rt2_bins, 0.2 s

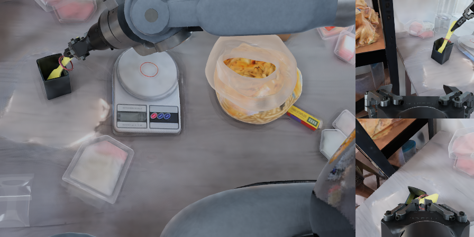R 476 230 130, 26 47 -85, 68 -71 -18, 11. L 300 446 108, 75 -32 -58, -38 -93 2, 103. Camera 6 195 853, 40 -22 -89, -8 -98 20

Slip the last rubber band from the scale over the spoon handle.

0 122 128 144 128 128 128 230 128 128 128 128 128 128 0
